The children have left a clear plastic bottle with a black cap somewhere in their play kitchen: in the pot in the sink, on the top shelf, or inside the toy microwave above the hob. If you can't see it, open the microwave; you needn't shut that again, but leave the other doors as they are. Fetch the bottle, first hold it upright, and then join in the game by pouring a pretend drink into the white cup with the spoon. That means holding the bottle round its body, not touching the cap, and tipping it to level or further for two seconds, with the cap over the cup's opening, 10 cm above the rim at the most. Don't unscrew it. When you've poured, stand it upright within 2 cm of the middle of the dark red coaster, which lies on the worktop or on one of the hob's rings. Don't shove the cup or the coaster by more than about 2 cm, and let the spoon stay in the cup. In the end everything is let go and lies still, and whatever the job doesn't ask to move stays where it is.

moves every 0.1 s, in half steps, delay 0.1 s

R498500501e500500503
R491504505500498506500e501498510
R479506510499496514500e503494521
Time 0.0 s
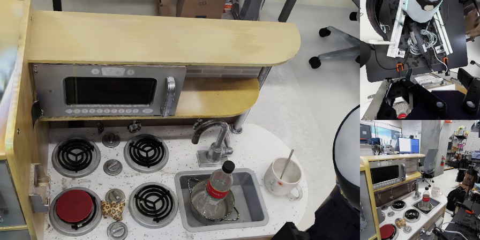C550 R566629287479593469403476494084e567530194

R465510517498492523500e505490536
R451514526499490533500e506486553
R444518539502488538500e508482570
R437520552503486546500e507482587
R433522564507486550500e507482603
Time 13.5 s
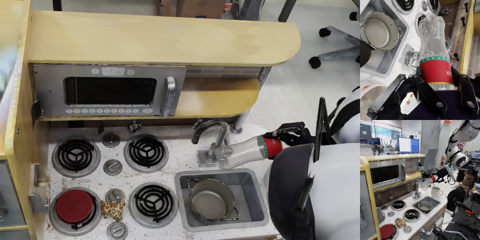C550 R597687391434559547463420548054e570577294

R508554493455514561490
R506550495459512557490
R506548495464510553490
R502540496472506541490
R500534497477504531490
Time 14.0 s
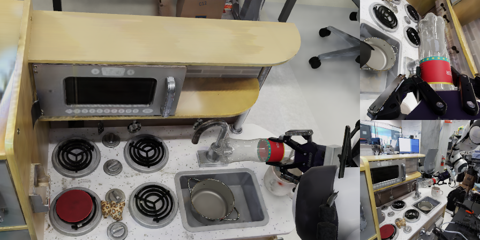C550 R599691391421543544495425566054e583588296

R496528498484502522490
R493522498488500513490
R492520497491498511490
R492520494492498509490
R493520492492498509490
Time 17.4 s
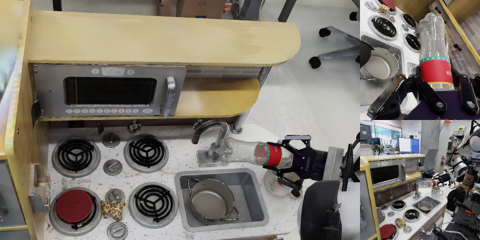C550 R598695390417538541504431572054e587596296

R493498501506498492490
R484492500511494485490
R462480496519488470490
R444466491524484458490
R432456485529482448490
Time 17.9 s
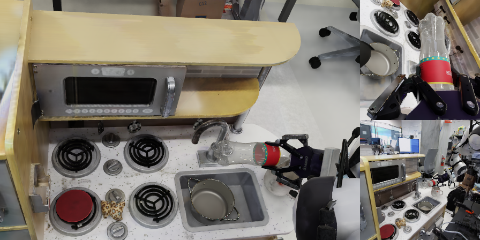C550 R597695390419543541495426567054e583592296

R423448479531482444490
R423446472534482444490
R424448465534482444490
R427450462533482447490
R430450463533482447490
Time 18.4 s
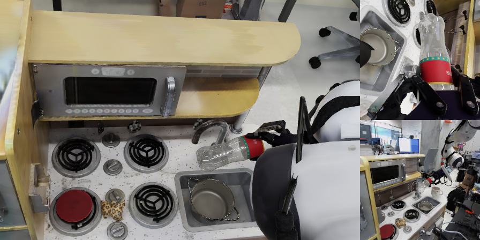C550 R583688390433562541458423549054e563574294

R429450464536480450490
R426450467537478451490
R420452472538474459490
R417456475539472463490
R412460476540466470490
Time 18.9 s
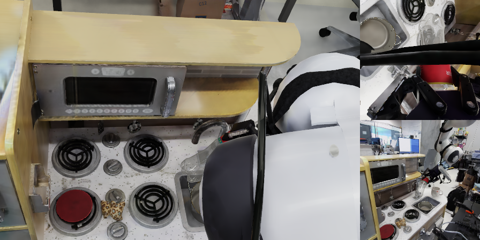C550 R569682385449573545428435524054e547559283

R408464477540462473490
R404468478540458479490
R398470480539454484490
R391474481539450487490
R386476482539446490490
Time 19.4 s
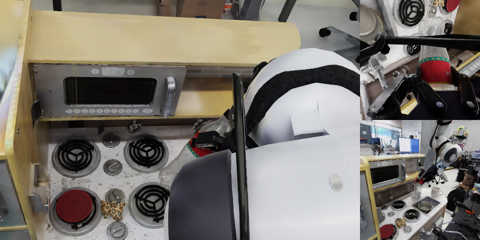C550 R549679378447572545416447487054e539552275

R379478483537444491490
R378476485537444494490
R375476484537442494490
R375476484537442494490
R376476483537442494490
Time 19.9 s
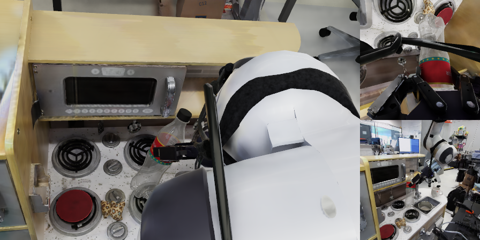C550 R527678373437569537425460447054e535550272

R376478483534440494490
R376478483534438494490
R376478486534438494490
R376478489536438493490
R376480489535438491490
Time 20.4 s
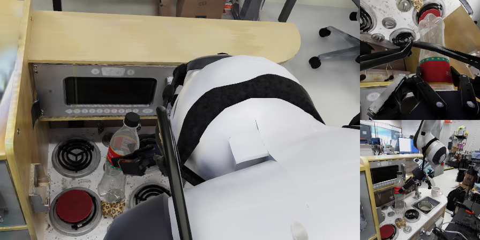C550 R504677366430567524450478416054e530550269

R381490492533442492490
R388498494530444492490
R415524503523458496490
R438550509517468496490
R466570516511480498490
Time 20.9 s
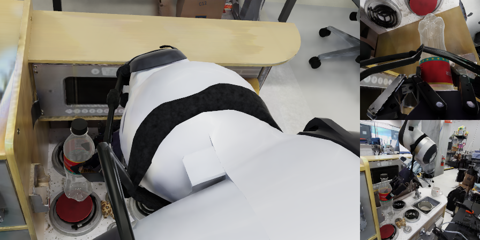C550 R483676361427568512481496402054e525551267

R484580522507488499490
R491566526504496502490
R489548530502500506490
R486524533504500507490
R485508534505502509490
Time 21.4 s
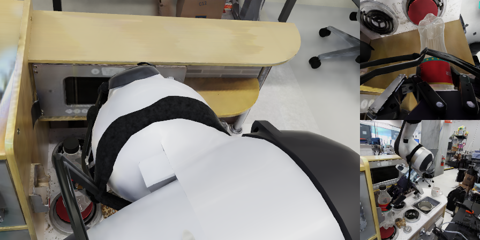C550 R482688359430571507488498401054e521557270

R484500533504502510490
R485498532504502510490
R485498529504502510490
R487500527504502510490
R488502523504502507490
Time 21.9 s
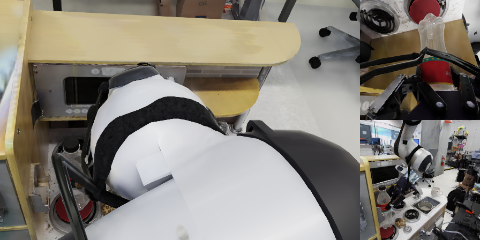C550 R481688361429570508488499401054e520559271

R493504517
R497504508
hold
hold
R499496498
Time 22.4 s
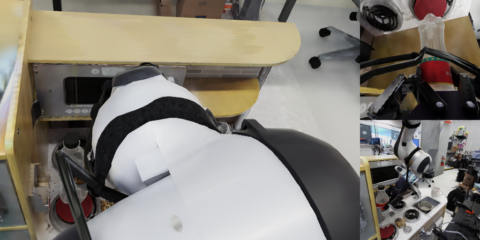C550 R480689363427568510487500401054e520561273

R500496497
R500496497
R500496497
R502496496
R502496496
R502496496
R502496496
R500516497
R500534497
R500542497
R503550497
R504550499500498497490
R504546505
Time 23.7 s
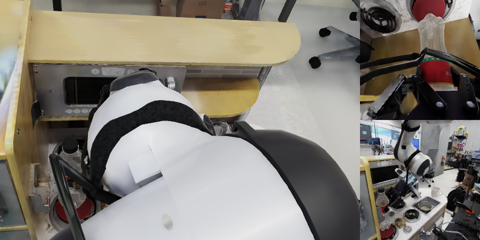C550 R480692362427567510487500401054e519563274

R502538509
R501534510
R499532511
R499530511
R499528511
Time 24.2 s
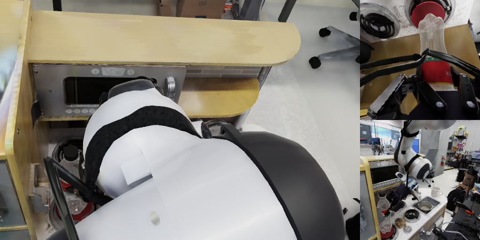C550 R480697361427568509488500401054e518565275

R501528510
R501522510
R501518510
R498514510
R498512510
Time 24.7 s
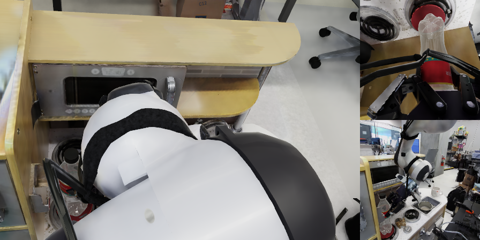C550 R480699361427568509488500401054e518567276

R498512510
R499512508
R501510507
R500506503
R501506502
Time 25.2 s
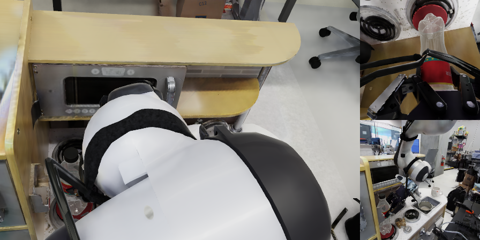C550 R480700363427568509488500401054e518568277

R501506502
R501506502
R501506502
R501504502
R503504500
R503504500
R503504500
R503504500
R503502500
R503498500
R503498500502500499531
R503498500502500499531
R503498500502500499531
R503494500502500499523
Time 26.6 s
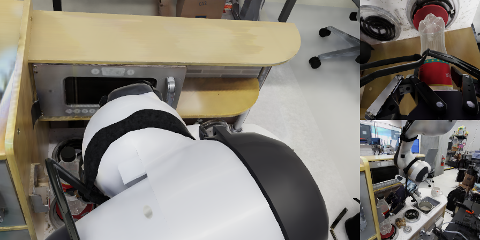C550 R480701363427568509488501401066e518569277

R500488500500500500514
R497484500500500500505
R499484498
R499486496
R500488494
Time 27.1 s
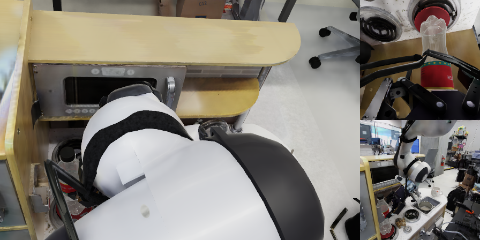C550 R480701363427568509489501401085e518569278

R499490493
R501492492
R502496490
R502498490
R516494488
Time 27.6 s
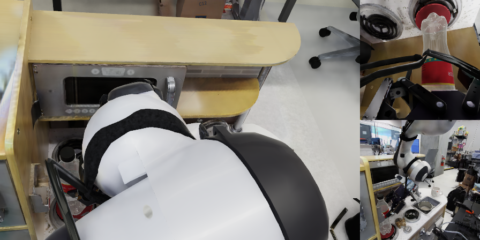C550 R480700364427568510488502401085e518568277

R530490489
R559478488
R579466487
R588456485
R586450483
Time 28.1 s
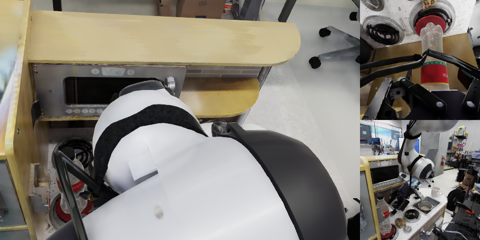C550 R489698362429570510487501401085e520565276

R568454483500496506500
R548462485501496507500
R522476486502494506500
R506486489502494506500
R498494491501492504500
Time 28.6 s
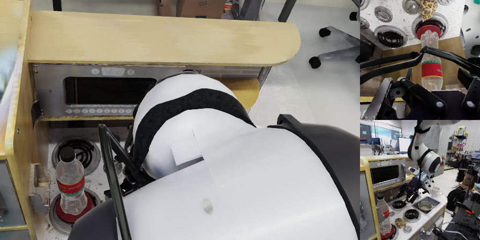C550 R500692361429570511485500401085e525559275

R496496495501492504500
R496496495501494504500
R496496498501494504500
R499496498503494503500
hold
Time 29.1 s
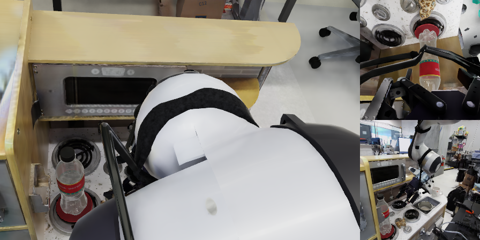C550 R500691360428569509487500401085e525559275

R501498504
R501498504
R498500504
R495500504
R495500504
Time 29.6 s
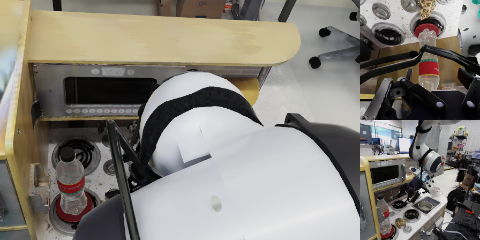C550 R501691360428568509489501401085e526559275

R497502503
hold
hold
hold
hold
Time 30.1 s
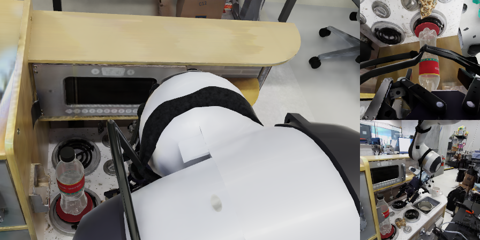C550 R500691360427568509489501401085e526559275

hold
hold
hold
hold
hold
